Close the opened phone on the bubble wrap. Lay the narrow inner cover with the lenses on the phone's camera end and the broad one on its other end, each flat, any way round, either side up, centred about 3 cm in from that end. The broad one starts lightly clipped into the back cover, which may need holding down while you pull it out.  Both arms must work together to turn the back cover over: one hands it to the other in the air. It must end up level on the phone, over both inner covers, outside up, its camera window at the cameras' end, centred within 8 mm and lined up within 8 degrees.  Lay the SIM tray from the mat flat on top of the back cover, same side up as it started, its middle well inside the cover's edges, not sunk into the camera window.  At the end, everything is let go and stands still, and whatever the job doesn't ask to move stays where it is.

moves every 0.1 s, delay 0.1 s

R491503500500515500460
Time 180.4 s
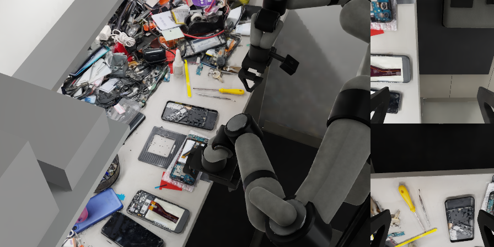C553 R545761490498600495460495409089e624706523 L513762406502600500593498464089e541674336

R484508500500530499460
R476512499500535499470e494514496
R471515497500534499491e486518493
R466512498500534500500
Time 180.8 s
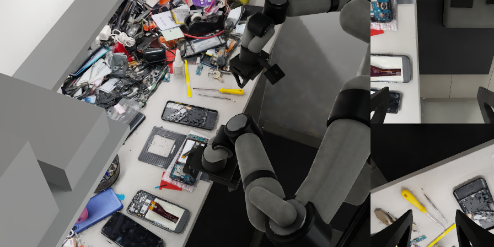C553 R536766489499600495422496438043e621711521 L513762406502600500593498464089e541674336

R462509502501535500500
R464511498500535500500e471524486
R465512495499534500500e468516487
R463509500501534501500
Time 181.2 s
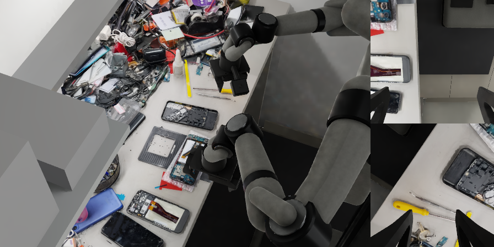C553 R522771490498600497401498486043e611721515 L513762406502600500593498464089e541674336

R462508500501535500500
R464511495499534499500e454498486
R462508499501534500500
R460507501502534502500
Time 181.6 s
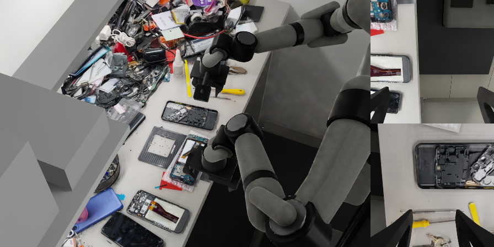C553 R508777491499600500408499539043e594723508 L513762406502600500593498464089e541674336

R462509495500533501500
R466515492499534499500e449494468
R466516493500534499500e449492462
R474519493500518500500
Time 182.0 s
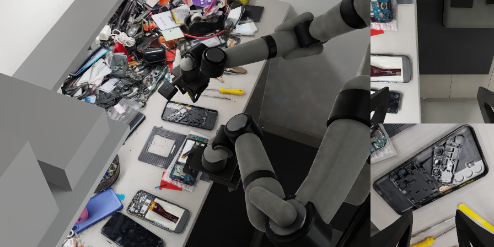C553 R495783492500600502440499580043e578723498 L513762406502600500593498464089e541674336

R482523491499503501500
R494523496
R504523498e498503495
R503513499e498498500
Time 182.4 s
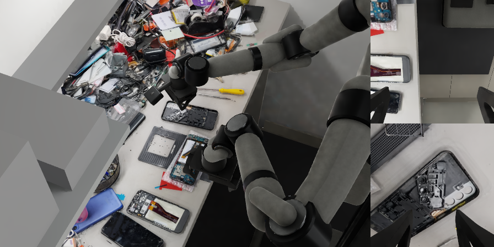C553 R490791490498600500443499582043e571724490 L513762406502600500593498464089e541674336

R500503500
R498498501
hold
R501502500
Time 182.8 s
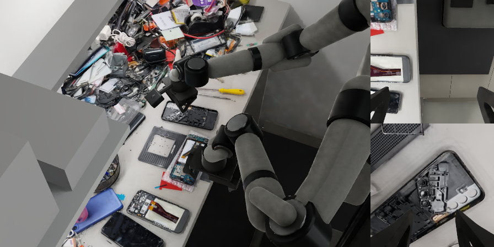C553 R490791490498600500443499582043e571724490 L513762406502600500593498464089e541674336

R501502500
R501502500
hold
hold
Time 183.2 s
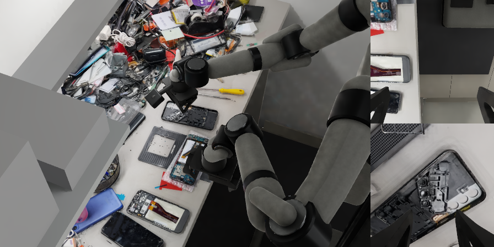C553 R490792490499600501442499582043e571724489 L513762406502600500593498464089e541674336

hold
R499507498
R498513497500499500500
R497515495
R499516495499499500500
R500514497500498500500
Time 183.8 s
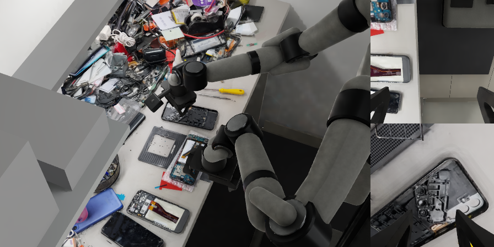C553 R489796489499600501440498580043e570725487 L513762406502600500593498464089e541674336

R500512498
R500508499
R500506500
R500504500
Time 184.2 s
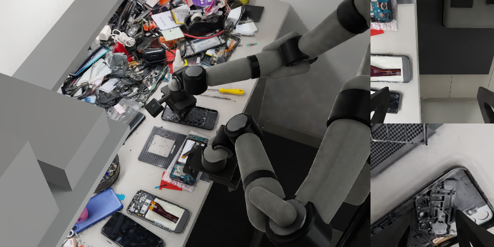C553 R489800489499600501439498579043e570726486 L513762406502600500593498464089e541674336

R500502501
R500501501500500500482
R500501500500500500482
R501501501500501500491
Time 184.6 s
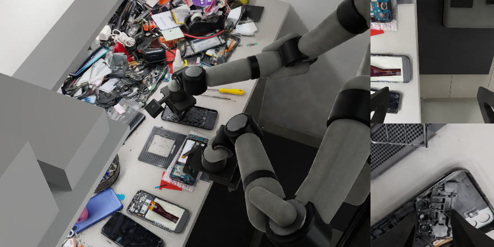C553 R489800489499600501439498579030e570727485 L513762406502600500593498464089e541674336

R501501501500501500495
R501501500500501500495
R501501499500500500495
R501492499499500500505
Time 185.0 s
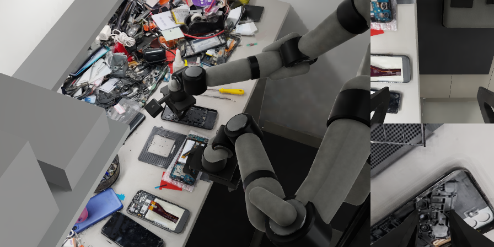C553 R489800489498600502439498579030e570726486 L513762406502600500593498464089e541674336

R501484499
R500476494500485500500e505484522
R499472490501470500500e509478530
R498476484501464501500
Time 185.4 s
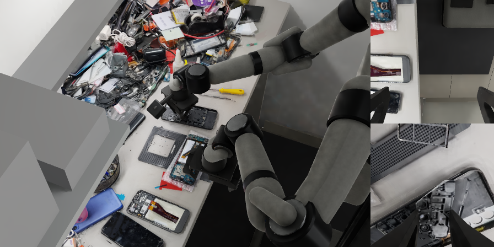C553 R490794484500600500423500564030e572724491 L513762406502600500593498464089e541674336

R500485480501465501500
R504493473500464500500
R504494471500464499500
R503493473501464499500e497480509
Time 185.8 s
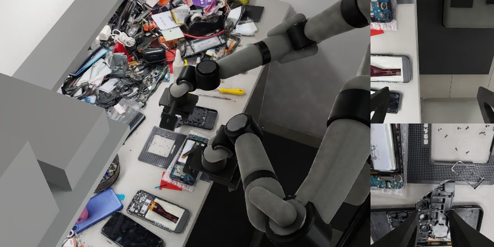C553 R490791473499600499401499517030e574719497 L513762406502600500593498464089e541674336

R500490473501464500500e494478507
R498489473501465502500
R500492476500466501500
R502494473500464500500
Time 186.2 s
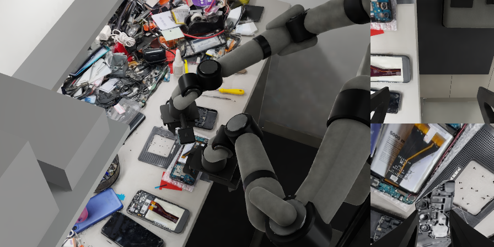C553 R491787460498600499407498464031e572714498 L513762406502600500593498464089e541674336

R500494472501465500500
R498492468501464501500
R497491467500463502500
R498494469500464501500
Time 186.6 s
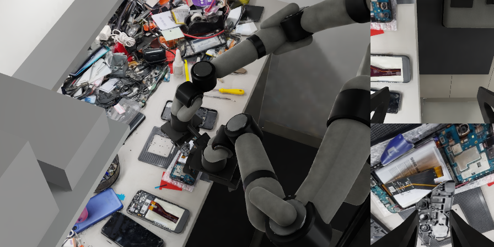C553 R492786449500600498432498427031e568711495 L513762406502600500593498464089e541674336

R499497469501464501500
R499505473500479501500
R498511477500494501500
R499514490
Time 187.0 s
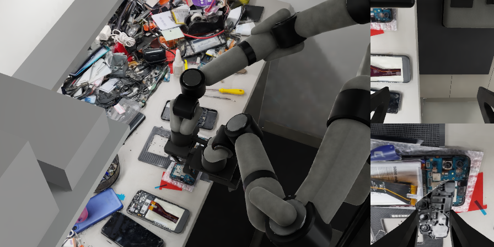C553 R492787438498600498465498406031e561709486 L513762406502600500593498464089e541674336

R502516496
R501509500
R500502499
R499499499
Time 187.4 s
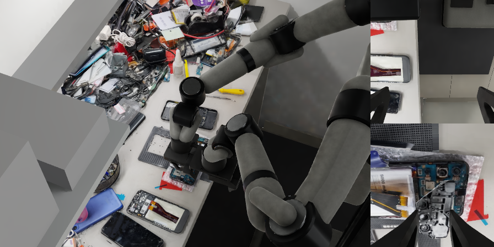C553 R492792437499600498464498407031e561711484 L513762406502600500593498464089e541674336

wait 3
R501501498
R503505496500499500500
R504507495500498500500
R505509495
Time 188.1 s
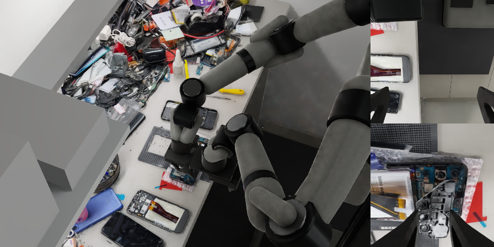C553 R493793436499600498465498406031e561711484 L513762406502600500593498464089e541673336

R504510498500498500500 Le500491505
R503511500 Le500489505
R502508500 L497498501
R502506498 L497498502
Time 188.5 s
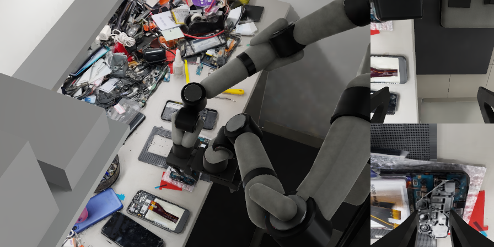C553 R493796436498600499466498406031e561712483 L513762406503600499593497464089e540672337

R501503498
R501502499
R502501500500499499514
R502501500500499499514 L501501499
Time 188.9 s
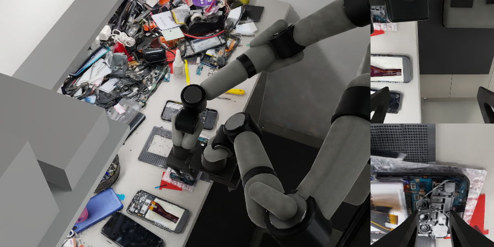C553 R494797435499600498467498406034e561713482 L513762406502600500593498464089e540672337

R501500500500500500509
hold
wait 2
R500491499
R500481499
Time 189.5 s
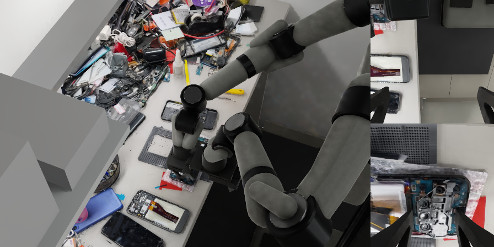C553 R494796434499600498468498405043e562712484 L513762406503600500593497464089e540672338

R507475514496503503500 L500503509501499500475e494499508
R511471532493507506500 L499505519503498499475e488504513
R519486552493509506460 L496506536504498500488
R523499559494510506460 L492508546503497501500
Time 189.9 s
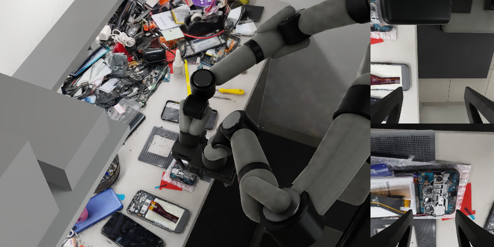C553 R498785441491599488463485408028e570710497 L512764413503600503594498466062e536675343

R526502557493509505473e549496543 L496513552504497499500
R527501552492508506493e550496537 L500515552504498498500
R525501553492509506500 L498514551504498498500
R526501554492509506500 L498513552504497498500
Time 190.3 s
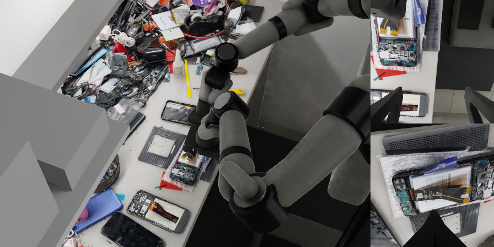C553 R508785461481595477455471415000e588706513 L509770433504600508595499469063e527687357

R524499554492509507500 L497512552503497499500
R525499553493508506500 L498512553503497499500
R525499552493508506500 L497511553504497499500
R525498551492508507500 L494511553504497500500
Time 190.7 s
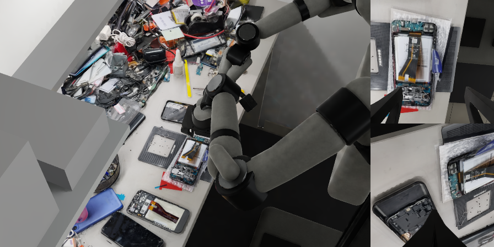C553 R516784481468589468450455426000e604700520 L507775454506599513596498474063e523698373

R519507543492508506500 L495512551504497500500
R513517535493508506500 L496512552504497500500
R501523513492507506500e508523497 L497514550504498500500
R493525497491507506500e503530494 L498517549505498500500
